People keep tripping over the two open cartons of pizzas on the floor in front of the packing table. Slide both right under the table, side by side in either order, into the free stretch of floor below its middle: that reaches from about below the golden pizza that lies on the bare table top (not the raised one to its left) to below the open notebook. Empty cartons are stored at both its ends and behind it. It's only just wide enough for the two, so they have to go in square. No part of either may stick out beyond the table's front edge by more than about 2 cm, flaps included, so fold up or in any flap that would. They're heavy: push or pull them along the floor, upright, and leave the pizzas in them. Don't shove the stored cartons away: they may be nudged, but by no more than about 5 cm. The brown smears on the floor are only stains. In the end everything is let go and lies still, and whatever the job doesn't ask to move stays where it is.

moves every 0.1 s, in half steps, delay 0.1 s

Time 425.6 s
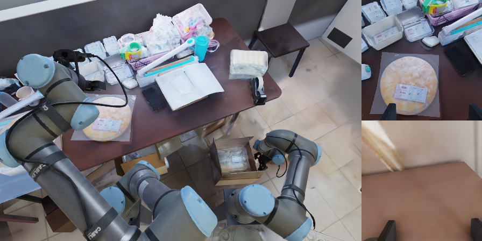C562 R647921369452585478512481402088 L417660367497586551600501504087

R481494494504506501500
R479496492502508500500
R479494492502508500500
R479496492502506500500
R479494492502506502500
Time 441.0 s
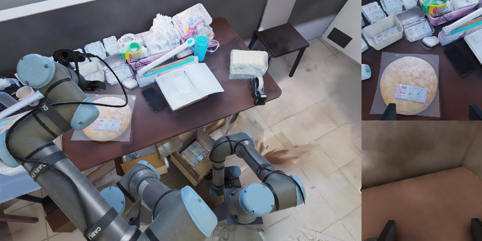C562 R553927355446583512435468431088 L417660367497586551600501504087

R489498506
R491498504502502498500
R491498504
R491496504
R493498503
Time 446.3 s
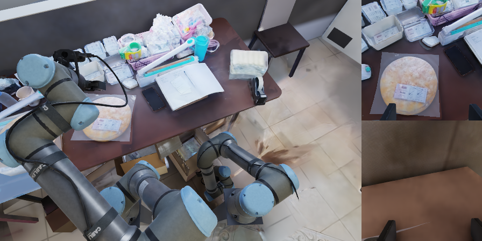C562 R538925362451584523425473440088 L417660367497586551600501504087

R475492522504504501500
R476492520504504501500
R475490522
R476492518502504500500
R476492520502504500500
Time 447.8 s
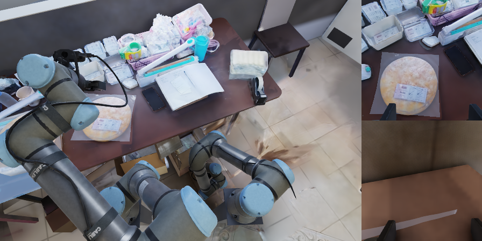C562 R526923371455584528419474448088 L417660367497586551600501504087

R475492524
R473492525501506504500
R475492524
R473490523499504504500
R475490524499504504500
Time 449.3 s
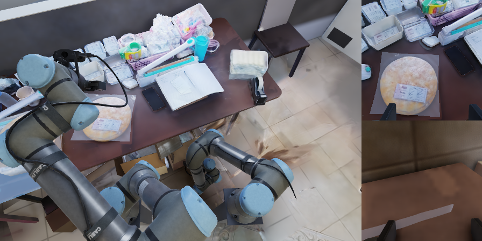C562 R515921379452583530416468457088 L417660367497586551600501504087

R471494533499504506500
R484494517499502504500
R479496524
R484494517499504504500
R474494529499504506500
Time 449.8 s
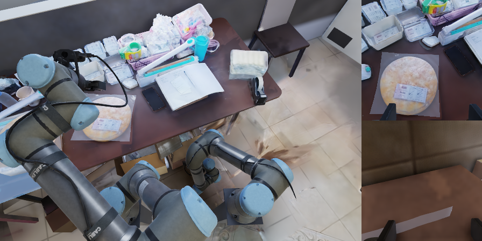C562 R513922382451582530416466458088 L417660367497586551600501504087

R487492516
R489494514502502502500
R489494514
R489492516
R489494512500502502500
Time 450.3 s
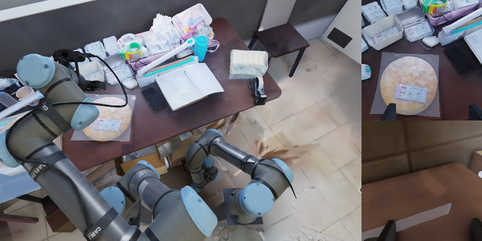C562 R511921384450581531416464460088 L417660367497586551600501504087

R489492512
R492492509
R495492507
R497494504
R497496504
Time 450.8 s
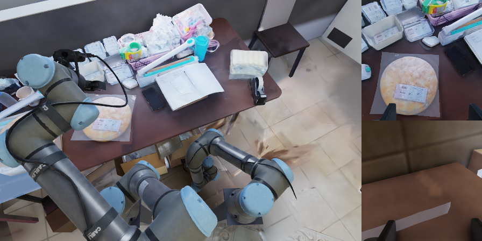C562 R510921384450581531416463461088 L417660367497586551600501504087

R498498502
R496498499
R496500499
R496502497
R501502496
R501500494
hold
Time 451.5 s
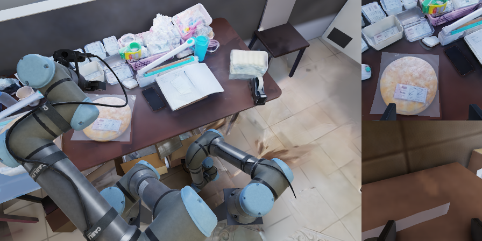C562 R510921384450581531416463461088 L417660367497586551600501504087

R500502498
hold
R498504500
R500500500
hold
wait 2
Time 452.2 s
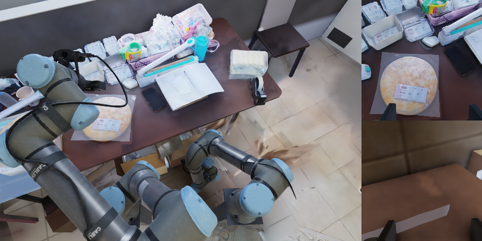C562 R510921384450581531416463461088 L417660367497586551600501504087

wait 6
R511502463
R538502401
R551502376
R539502416
R514502472
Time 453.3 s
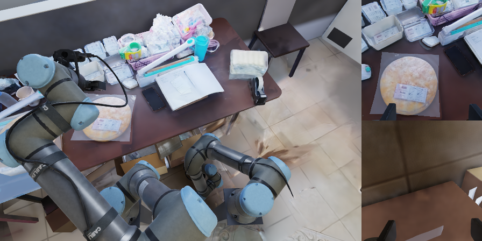C562 R515921370450581531416463461088 L417660367497586551600501504087

R503502496
R503502496
R503502496
R503502496
R502502498
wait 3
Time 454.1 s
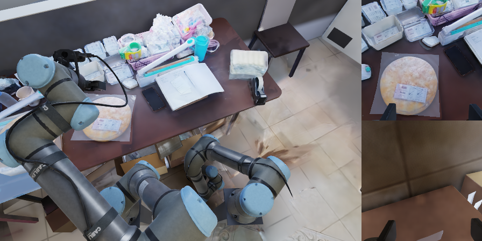C562 R516921368450581531416463461088 L417660367497586551600501504087

hold
hold
hold
hold
hold
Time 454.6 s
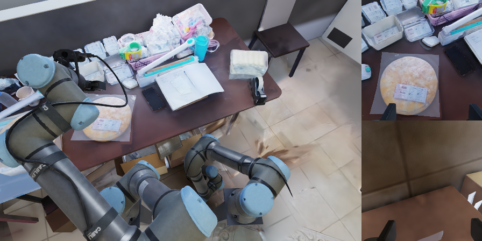C562 R516921368450581531416463461088 L417660367497586551600501504087

hold
hold
hold
hold
hold
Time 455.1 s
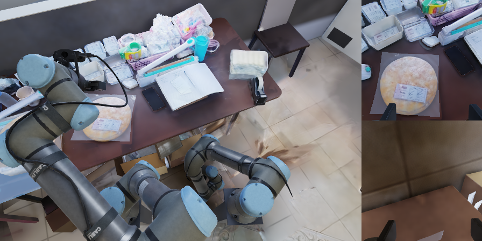C562 R516921368450581531416463461088 L417660367497586551600501504087

done
